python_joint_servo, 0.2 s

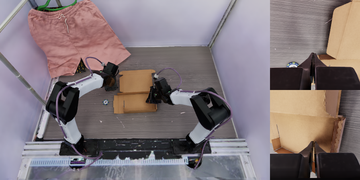R joints 30 94 40 1 -11 36, 280 -82 19, 42 46 -78, 7 -87 -48, 0. L joints -28 104 67 -27 -10 -33, 354 131 49, 46 -5 -89, 10 -99 10, 0. Camera -170 -9 944, 50 0 -87, -1 -100 -1
right.servo_j([0.516, 1.648, 0.704, 0.025, -0.185, 0.631])
right.gripper.move(0.000)
left.servo_j([-0.487, 1.812, 1.168, -0.476, -0.183, -0.569])
left.gripper.move(0.000)

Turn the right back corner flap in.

right.servo_j([0.521, 1.688, 0.687, 0.040, -0.160, 0.630])
left.servo_j([-0.473, 1.847, 1.158, -0.360, -0.113, -0.550])
